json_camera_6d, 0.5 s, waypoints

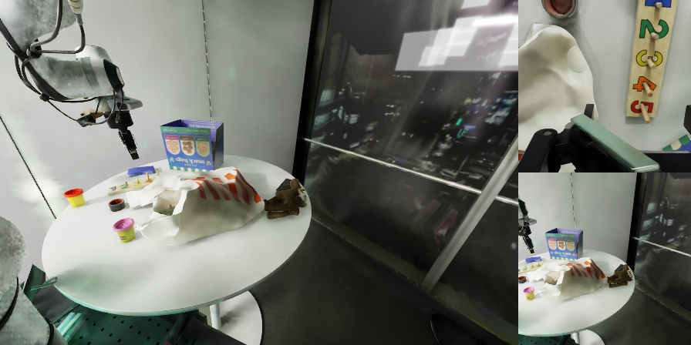R -486 -67 724, 3 86 50, -63 -37 68, 84. Camera 426, 4 -90 -43
{"arm": {"position": [-0.486, -0.067, 0.724], "rotation": [-0.775, 0.341, -0.532, -0.631, -0.374, 0.680], "gripper": 0.084}}

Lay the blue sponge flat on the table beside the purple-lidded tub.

{"arm": {"position": [-0.587, -0.060, 0.896], "rotation": [-0.855, 0.198, -0.479, -0.517, -0.385, 0.765], "gripper": 0.083}}
